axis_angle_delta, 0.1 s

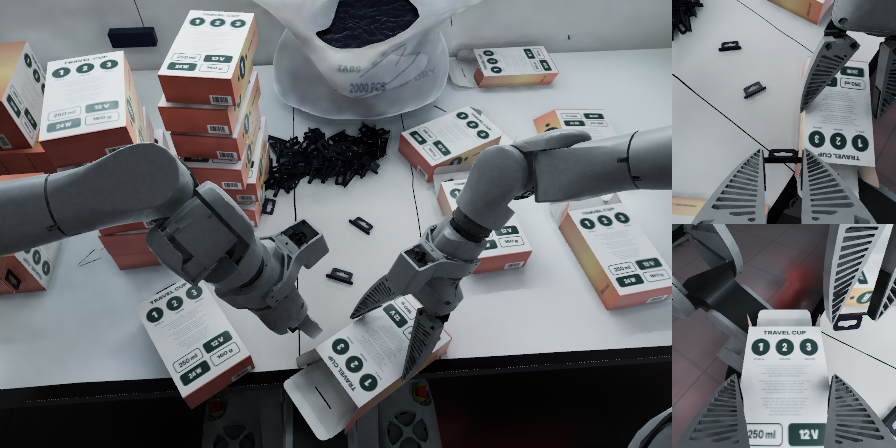R 340 -108 58, -29 47 -84, 86 52 0, 117. L 372 12 100, 18 -25 -95, -80 -60 1, 49. Camera 16 -10 804, 61 -5 -79, -8 -100 0

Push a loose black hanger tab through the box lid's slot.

right position: 0.2 0.2 0.1; rotation: 0.02 -0.81 0.58 0.5; gripper: 11.4
left position: -0.7 -0.4 1.3; rotation: 0.88 -0.10 -0.46 2.1; gripper: 4.4
